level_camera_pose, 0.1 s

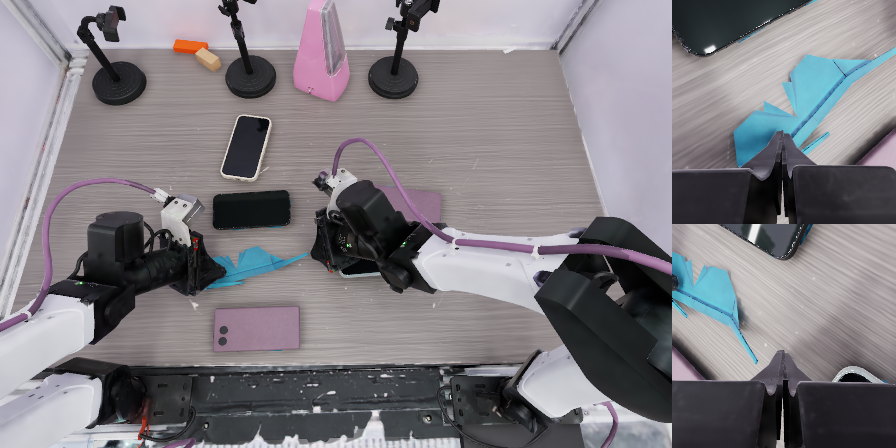R -25 677 227, -64 68 35, 74 43 52, 0. L -200 689 197, 57 67 48, 81 -40 -42, 0. Camera 709, 1 92 38, 100 -1 0
R494669307436568535574543552000 L450672299557567548581460458000

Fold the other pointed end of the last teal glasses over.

R489666306436568535574543552000 L448673300552569550585464461000
